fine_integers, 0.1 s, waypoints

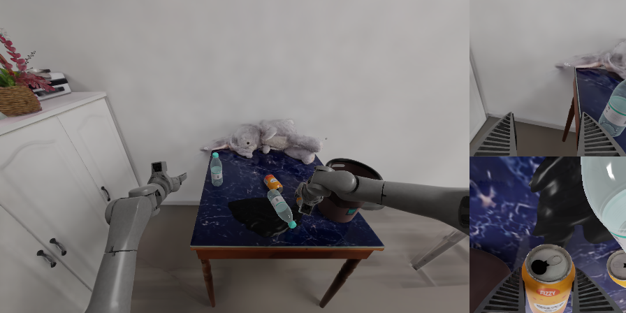R 650 -315 61, 55 -20 -81, 47 88 10, 69. L 685 314 171, 88 9 -46, 14 -99 9, 92. Base. Camera 48 28 696, 84 0 -54, 0 -100 0
64985,-31543,6077,6527,24325,-751,6882,68455,31408,17089,-26737,-2656,-16246,9166,0,0,0

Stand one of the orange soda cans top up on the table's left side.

65367,-31505,6575,6539,24319,-759,6375,68447,31494,17051,-26725,-2627,-16221,9326,-36,-6,12
